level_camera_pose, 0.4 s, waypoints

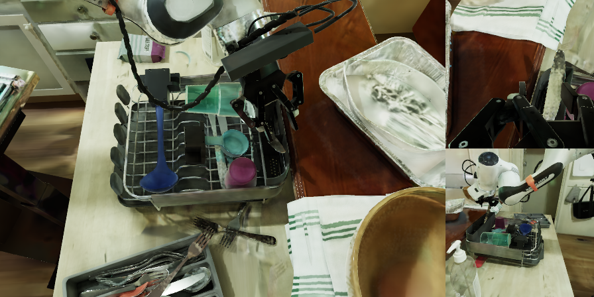R 111 521 312, 41 71 -57, -90 22 -37, 45. Camera 752, 0 89 46, 100 0 0
R528630328541571443410522463045

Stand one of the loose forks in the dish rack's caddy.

R523621332537573443408525471045
